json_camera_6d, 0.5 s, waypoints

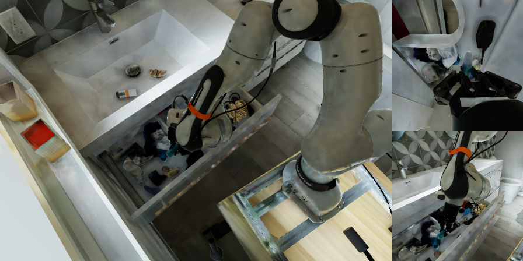R -86 77 1007, -39 56 73, 63 74 -23, 27. Camera 789, 0 -45 -89
{"arm": {"position": [-0.086, 0.077, 1.007], "rotation": [0.669, -0.375, 0.642, 0.634, 0.738, -0.230], "gripper": 0.027}}

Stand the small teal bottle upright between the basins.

{"arm": {"position": [-0.064, 0.054, 0.973], "rotation": [0.674, -0.407, 0.616, 0.643, 0.734, -0.219], "gripper": 0.001}}
